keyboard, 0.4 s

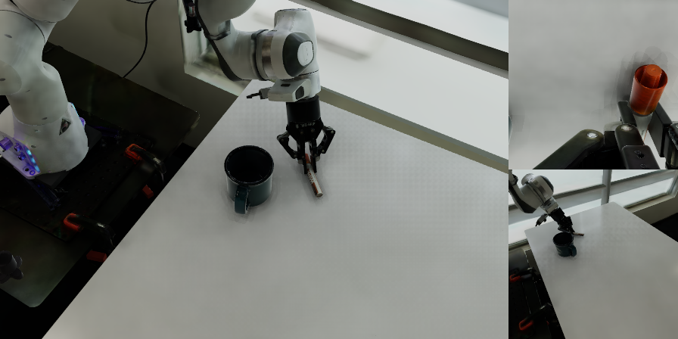R 124 1197 885, 12 84 -53, 97 1 23, 17. Camera 1214, 0 81 59, 100 0 0

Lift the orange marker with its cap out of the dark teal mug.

> r10 s1 i1 z25
